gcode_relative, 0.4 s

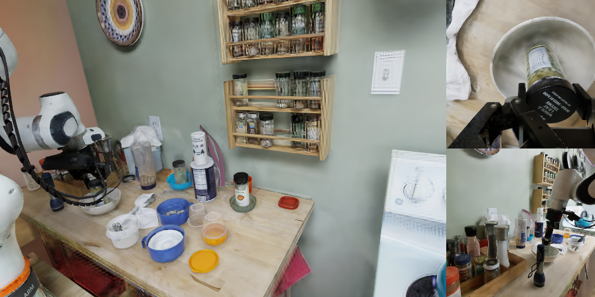R 370 256 101, 20 9 -98, -43 90 0, 50. Camera -72 -607 516, 77 53 -35, 54 -84 -8

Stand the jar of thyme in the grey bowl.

G91 G1 X-0.2 Y0.0 Z-0.2 A0.0 B0.0 C0.0 S9.9
